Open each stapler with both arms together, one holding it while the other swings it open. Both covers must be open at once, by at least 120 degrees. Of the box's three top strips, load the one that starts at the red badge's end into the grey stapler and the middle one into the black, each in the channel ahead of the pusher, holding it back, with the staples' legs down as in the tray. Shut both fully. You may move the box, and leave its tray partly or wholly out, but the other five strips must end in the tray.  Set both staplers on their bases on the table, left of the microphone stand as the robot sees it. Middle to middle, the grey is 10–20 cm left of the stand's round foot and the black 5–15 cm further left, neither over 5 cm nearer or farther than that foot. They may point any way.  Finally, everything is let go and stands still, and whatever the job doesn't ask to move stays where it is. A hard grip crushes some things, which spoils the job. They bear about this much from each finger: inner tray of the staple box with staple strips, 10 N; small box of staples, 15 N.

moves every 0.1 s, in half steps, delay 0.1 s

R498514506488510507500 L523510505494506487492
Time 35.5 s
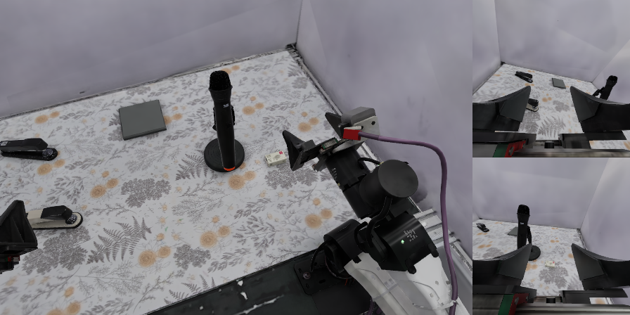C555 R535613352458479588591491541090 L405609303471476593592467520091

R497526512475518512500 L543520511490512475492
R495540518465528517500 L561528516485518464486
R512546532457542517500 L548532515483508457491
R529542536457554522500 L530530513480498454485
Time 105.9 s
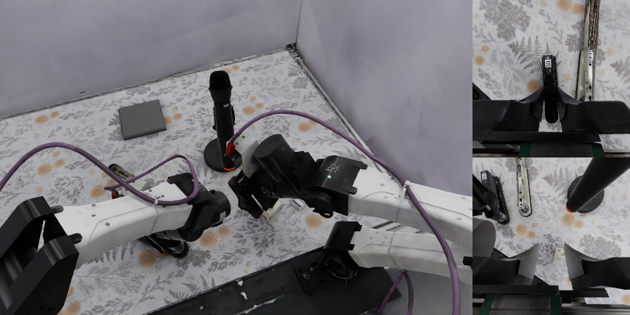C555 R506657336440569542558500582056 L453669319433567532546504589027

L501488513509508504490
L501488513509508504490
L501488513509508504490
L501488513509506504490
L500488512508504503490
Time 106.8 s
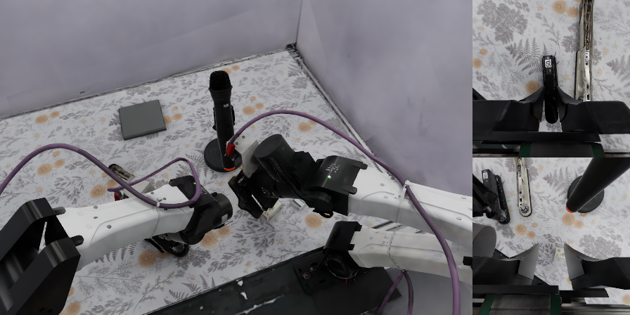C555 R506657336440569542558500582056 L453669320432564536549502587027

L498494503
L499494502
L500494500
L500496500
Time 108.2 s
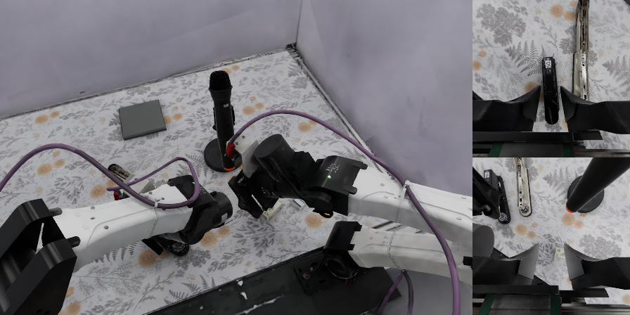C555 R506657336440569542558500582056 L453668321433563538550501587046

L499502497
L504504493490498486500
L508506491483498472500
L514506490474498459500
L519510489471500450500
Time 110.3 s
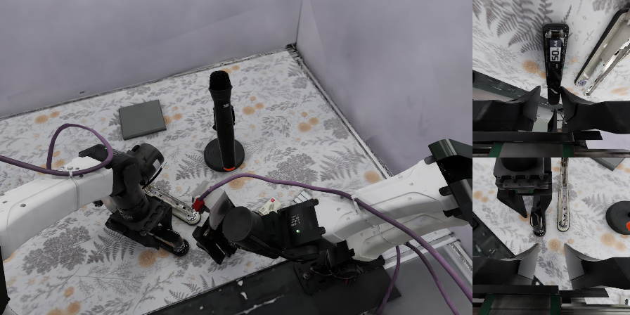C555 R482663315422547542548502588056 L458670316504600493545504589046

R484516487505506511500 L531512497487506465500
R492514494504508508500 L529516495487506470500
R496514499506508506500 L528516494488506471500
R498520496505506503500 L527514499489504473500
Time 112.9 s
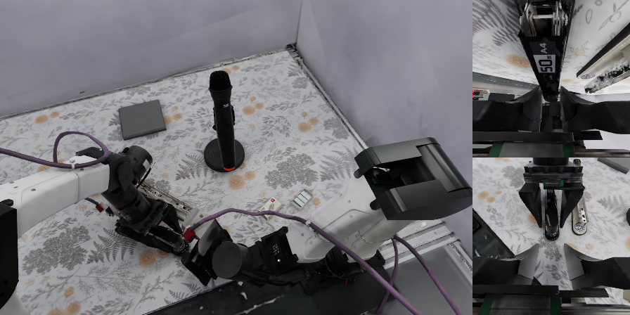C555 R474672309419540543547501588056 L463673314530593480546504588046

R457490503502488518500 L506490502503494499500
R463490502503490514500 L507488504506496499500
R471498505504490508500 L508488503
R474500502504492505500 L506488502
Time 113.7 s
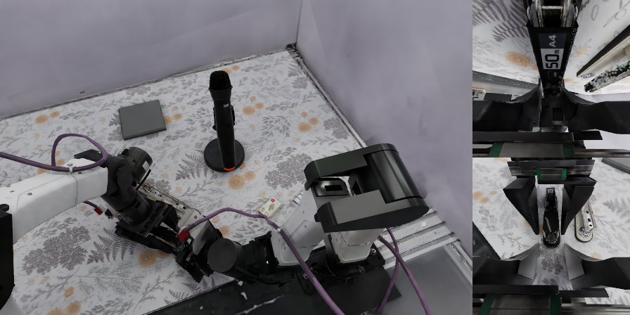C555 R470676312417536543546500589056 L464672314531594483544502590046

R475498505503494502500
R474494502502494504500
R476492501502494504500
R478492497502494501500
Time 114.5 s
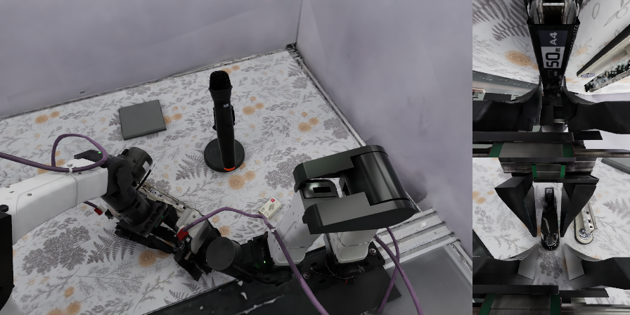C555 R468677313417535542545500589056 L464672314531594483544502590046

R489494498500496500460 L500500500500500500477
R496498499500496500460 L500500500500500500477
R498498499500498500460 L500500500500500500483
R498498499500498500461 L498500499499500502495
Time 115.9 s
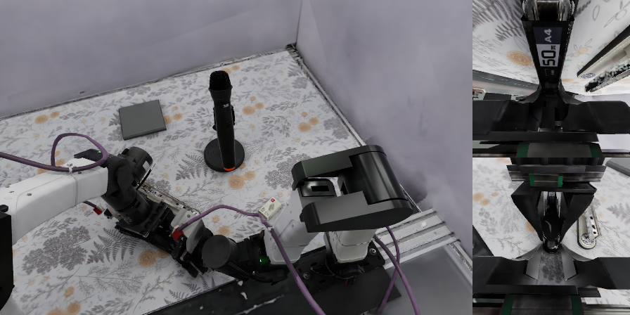C555 R466676312415535540543501590041 L463671314526595482544505590028

R508504503 L452416500507500533500
R512512503 L443404506510500535500
R512516503502502494490 L446422505509500530500
R511512502 L436430510510500533500
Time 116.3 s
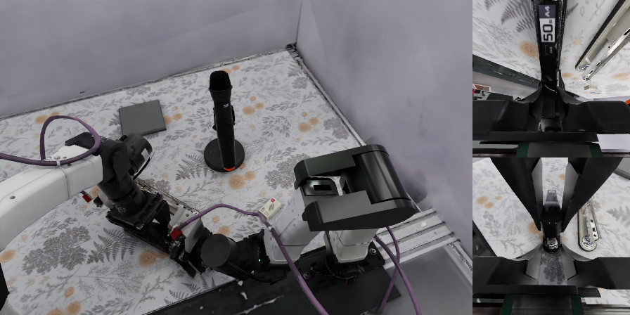C555 R466675312415535540543500590041 L460659316516598486545505589028

R508508503 L429438513508500534500
R508506503 L436448510506500530500
R506504502 L423446519510498533500
L415448523512498537500
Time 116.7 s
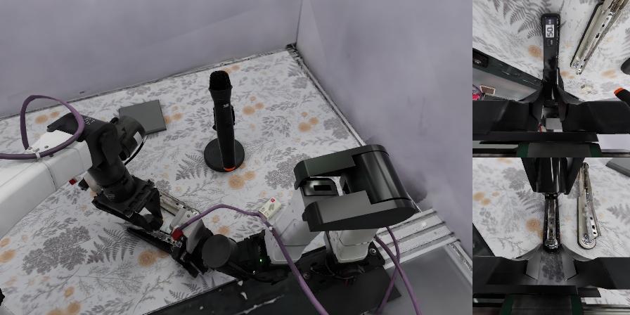C555 R467676312416536540543500590041 L455652318507599491546505589028

L420454519511498534500
L410456532515498536500
L406462541517498535500
R498498503 L416468536515498532500
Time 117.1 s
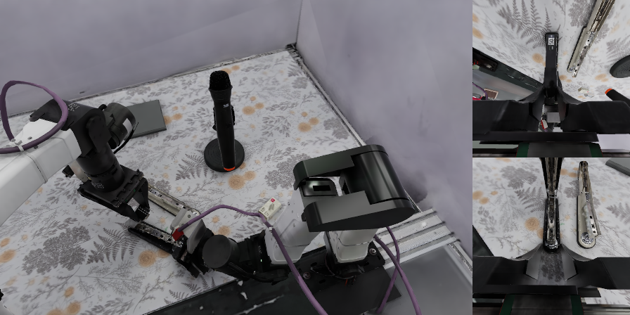C555 R467677313416536540543499590041 L448647322498600496545504589028

R498498503 L410472546518498534500
L407478554522500536500
L416482550520500532500
L408488559521498533500
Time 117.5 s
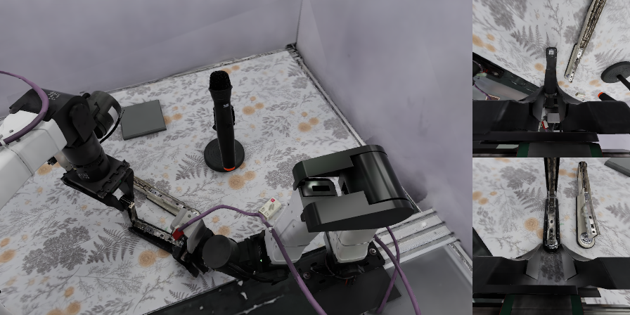C555 R467677313416536541544499590041 L440643327490599503544502590028

L408494566524498533500
L401506574523498530500
L397516583522500524500
L398532586521500519500
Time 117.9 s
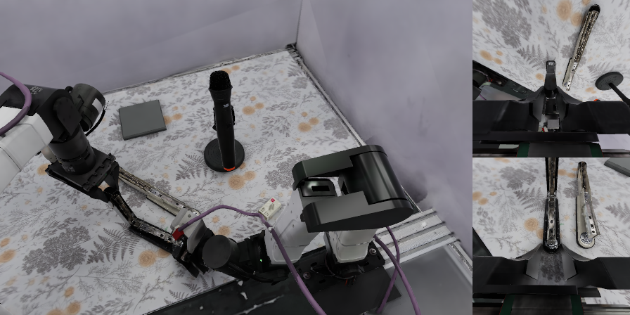C555 R467677313416536541544499590041 L432643331484599507544500590028

R498498496 L399546584518502517500
R498498496 L423540569514502514500
R498498496 L430550566513502513500
R498498496 L434558564513502513500
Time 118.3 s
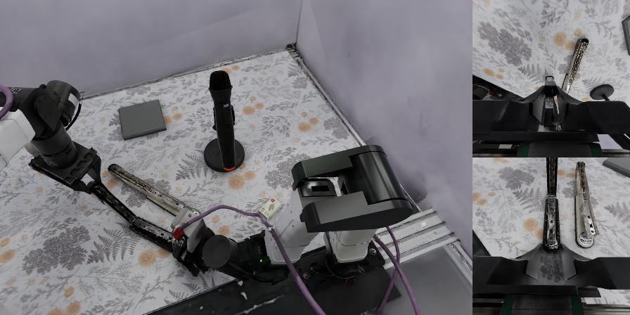C555 R467677313417535542545499589041 L420647338482598511543498590028

R498498496 L443552558511502512500
R496498495 L444564552509502511500
R498498496 L446572546506502509500
R496498495 L451574537506502509500
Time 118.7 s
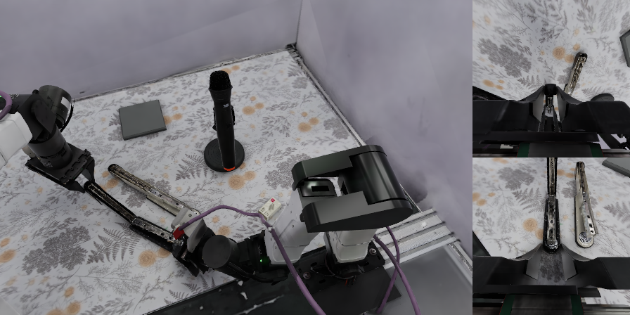C555 R467677313417535543545499589041 L412655342479597513543497590028

R498498496 L461572530502502508500
R498498496 L472566525501502506500
R498498496 L474562521501502506500
R498498496 L480564508497504505500
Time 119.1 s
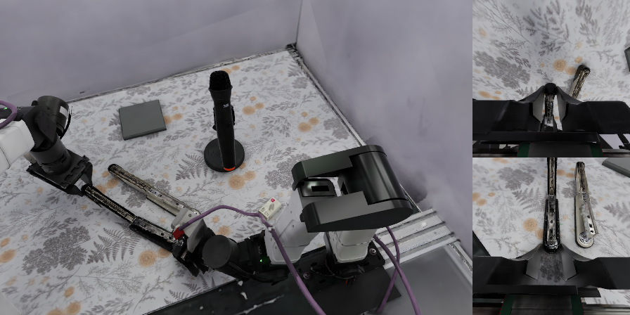C555 R467677313417535542545499589041 L408663344478597513542497591028

R497498498 L483568496491504503500
R497498498 L488552492491504503500
L492538490491504503500
R498498496500498500516 L497526491492504502519
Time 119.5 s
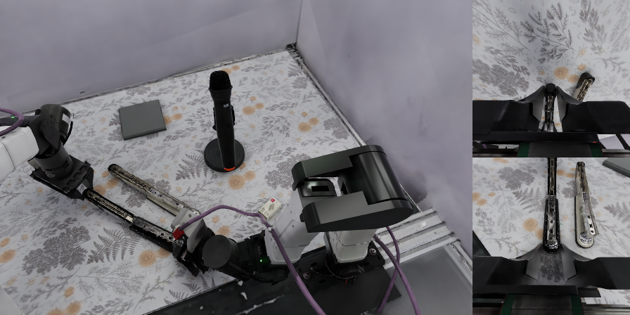C555 R467677313417535542545499589041 L406669345477597512542498591028

R498498499500498500516 L497522491492504502519
R498498499500500500516 L498520492492504502516
R501498503 L497518493493502503500
R501496503 L498514496
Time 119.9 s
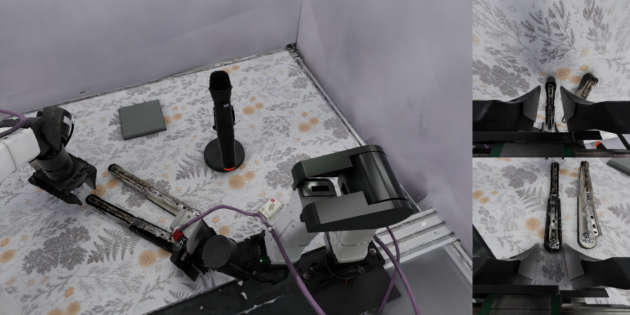C555 R467677312416536540542499591055 L406670344477597510543500590046

R501496506 L497508498
R501496506
R525484495497504493500 L497474501
R550470483494504487500 L500448500
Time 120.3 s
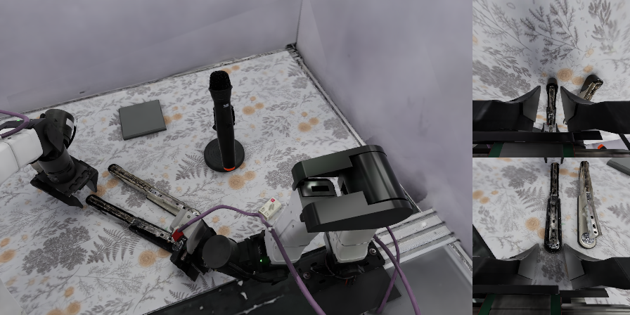C555 R467677312416536540543499590055 L406672343478597509543502590046

R569458471490504482500 L503424499
R566480476492504480500 L500426507506500502500
R583514497490508467500 L488422504506498502500
R597534516491510458500 L479420496
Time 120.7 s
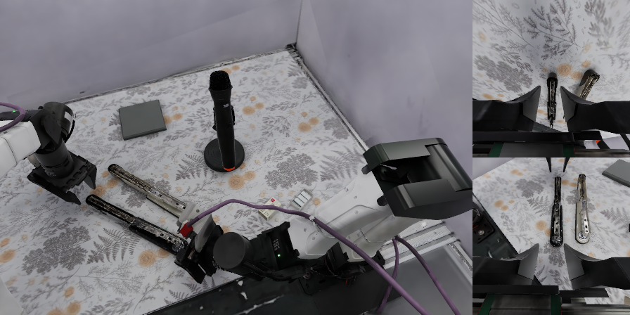C555 R473665308415538537542503591055 L407666342478597506544505590046

R605522519489510459500 L472410496507498500500
R605508526486510462500 L453412495507496497500
R606516532485510461500 L437420487506496494500
R607522537484510458500 L427428483506496492500
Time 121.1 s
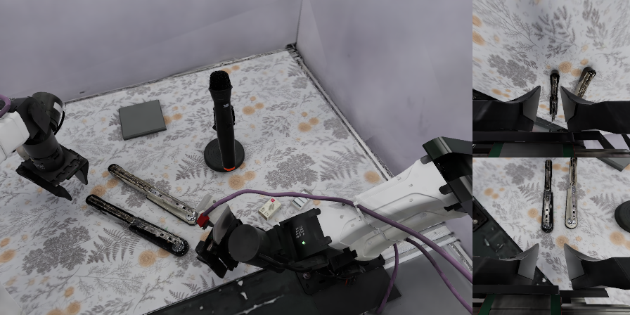C555 R487662312422548539546503589055 L402658342478597505544505590046

R584526525486506462500 L448444488504498493500
R583520519485504464500 L453444488506500492500
R585514520484504466500 L451444491506500492500
R595508527483504465500 L439444491505500489500
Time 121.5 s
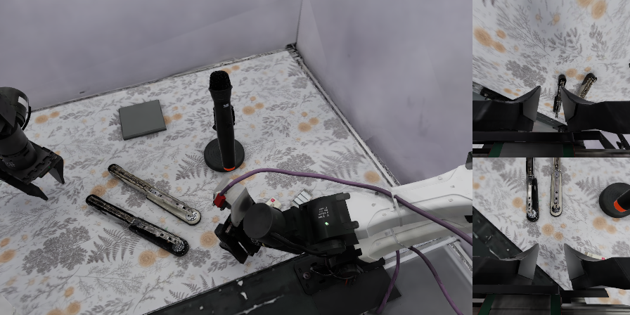C555 R498663317431560540551502586055 L393653339481598503543505590046

R577504517487502472500 L446454491506498492500
R578504513485498471500 L468472494503500492500
R580508512483496467500 L495488497502502494500
R591506522482500466500 L505490503503504495500
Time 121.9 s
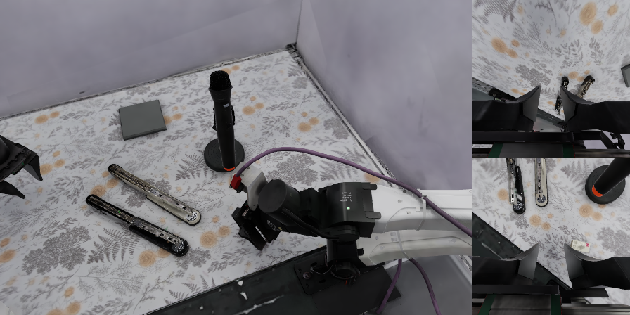C555 R509661322438567541556502583055 L386649337483599503541504591046

R593502526477500463500 L502488508
R591504519472496460500 L502488508
R564510504474492466500 L502488508
R549518499468490465492 L501488510
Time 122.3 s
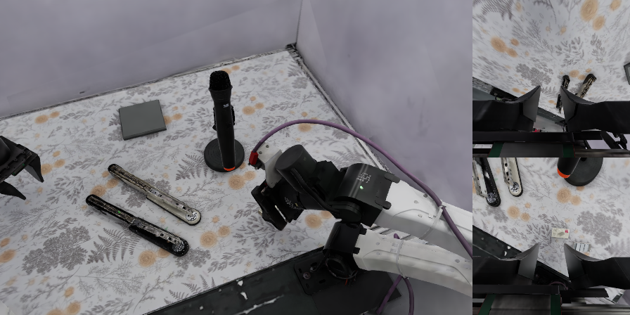C555 R522659330451577542565500576055 L386649337484599503542504591046

R538524496464492464492 L499490509
R537522513460502462488 L498492506
R537524520460508459493
R533524519459508461481
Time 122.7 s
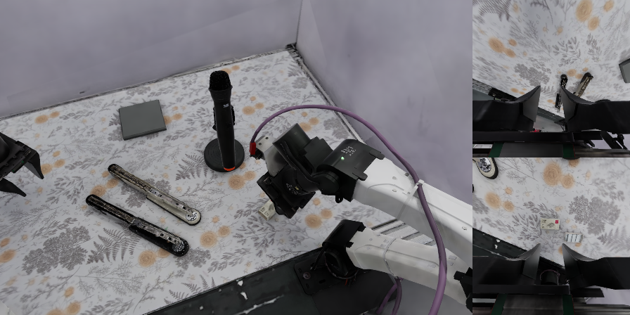C555 R529662334471591529568499574043 L386648338485599506542501591046

R534522520460510462485
R536522521462514463489
R537524520463514461500
R529514510473510472500
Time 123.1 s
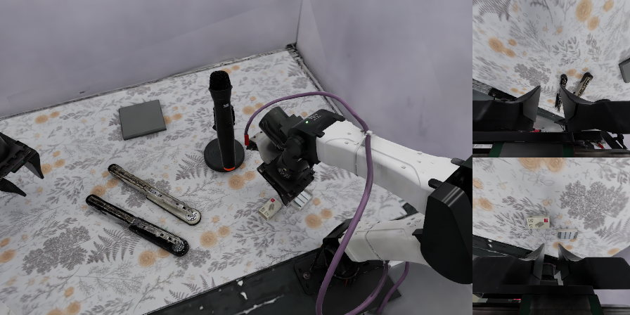C555 R532666339490599512573499568028 L386647339485599506542501591046

R528516504479508477500
R529518500483506482500
R528518502484504485500
R523520501487502487500
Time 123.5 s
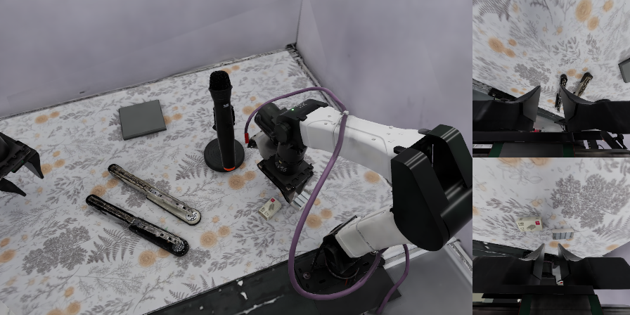C555 R535669341499600505575498566028 L386647339485599506542501591046

R517518499489500491500
R513518499494500494500
R513522499493500496500
R517526497492500494500
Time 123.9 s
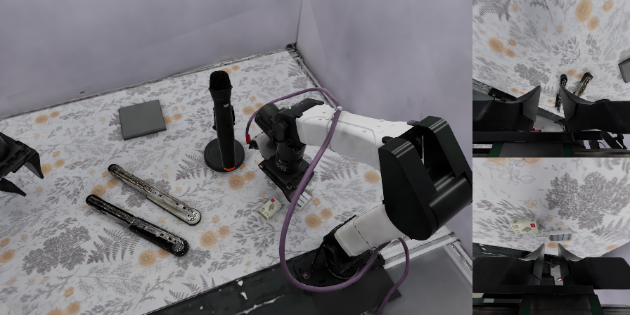C555 R535670343499600505575497566028 L386647339485599506542501591046

R518526490490500493500
R518524483488500492500
R518520480488500492500
R518516480488500492500
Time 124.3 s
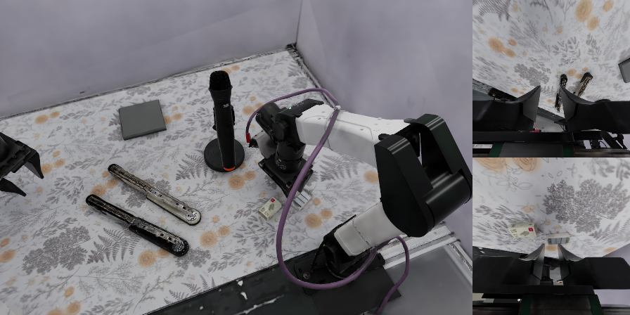C555 R536671344499600506575497566028 L386647339485599506542501591046

R518516480488500492500
R519516479488502492500
R516514479488502492500
R512508486492500494500
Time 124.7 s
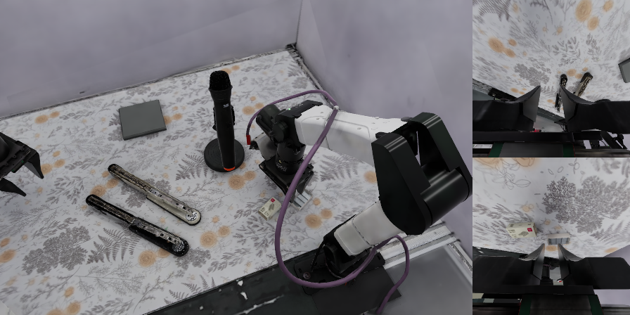C555 R537673343501600503575497566028 L386647339485599506542501591046

R507502490
R504500493
R503498495
R502500497
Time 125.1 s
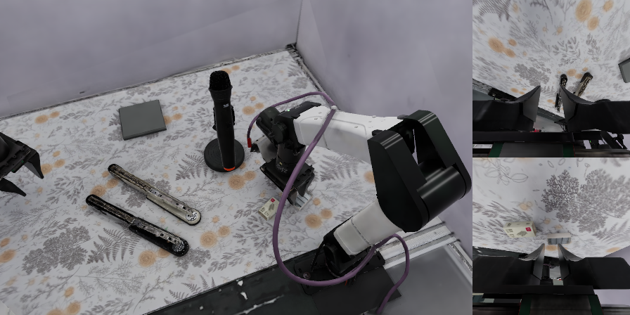C555 R537673342502600502575497566028 L386647339485599506542501591046

hold
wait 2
R503506499
R507510497
R508512498
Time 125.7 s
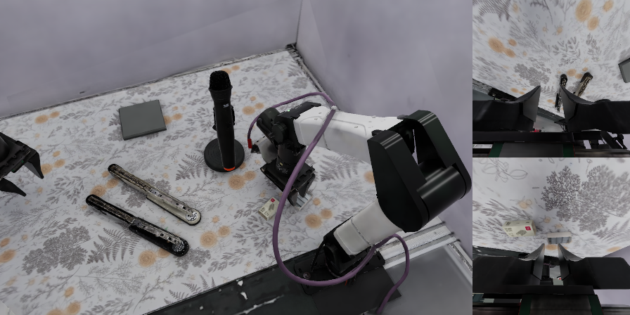C555 R538674341503600500575498566028 L386647339485599506542501591046

R503508502
R497502508
R493504510505500503500
R493508510505500503500
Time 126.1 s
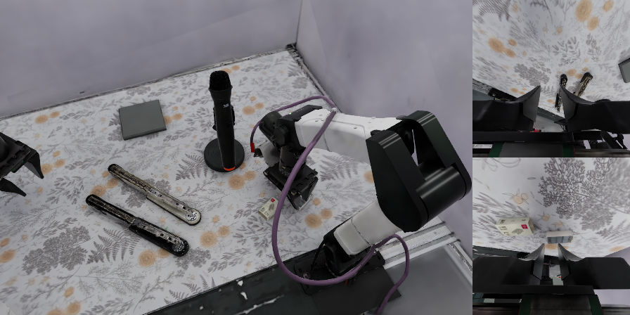C555 R540675340504600499575498566028 L386647339485599506542501591046

R493514510505500503500
R493516510
R493512510
R492508512
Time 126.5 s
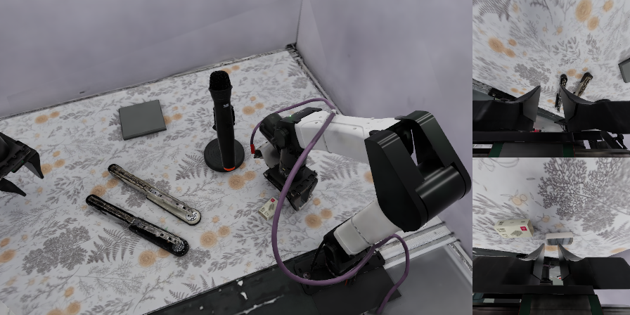C555 R540677340503600499575498566028 L386647339485599506542501591046

R493506510
R494506508
R494506508
R494506508
R494504508
R494504508
R496504507
R496504507
R496504507
R496504507
R496504507
R496504507
R496504507
R496504507
R496504507
R496504507503500502491
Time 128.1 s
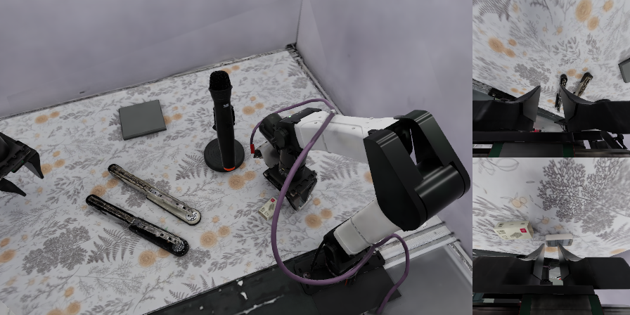C555 R539677340503600500575498566028 L386647339485599506542501591046

R496504507503500502491
R494504506502500504493
R492504504
R495504504
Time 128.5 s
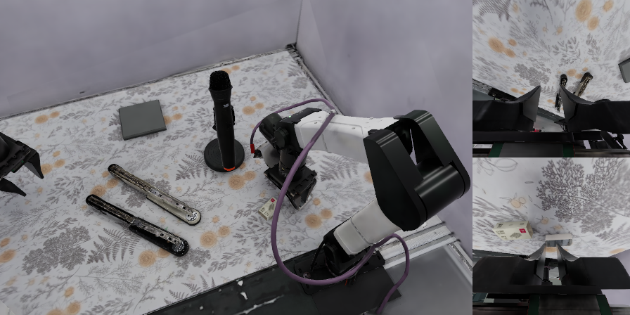C555 R540677340504600500575497566022 L386647339485599506542501591046

R494504506
R494504506
R494504506
R494480506
R494458506
R494458506
R495460504
R497466501
R498470496
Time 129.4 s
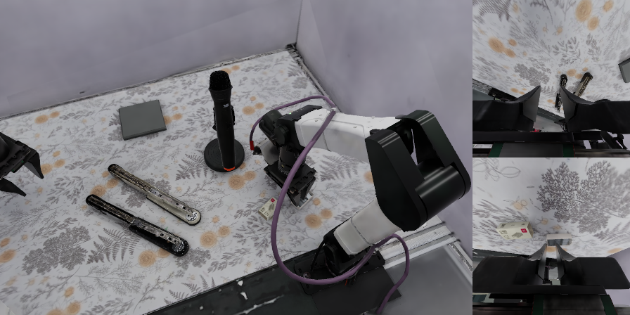C555 R539675342503600501575497566020 L386647339485599506542501591046

R504474505
R511476512499500504500
R517480518
R516486515
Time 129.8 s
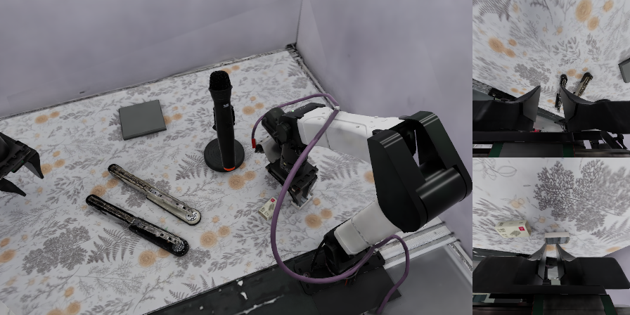C555 R541674343503600502577497564020 L386647339485599506542501591046

R513488513497496505500
R509490511495496504500
R508490510495496504500
R506492509494496506500
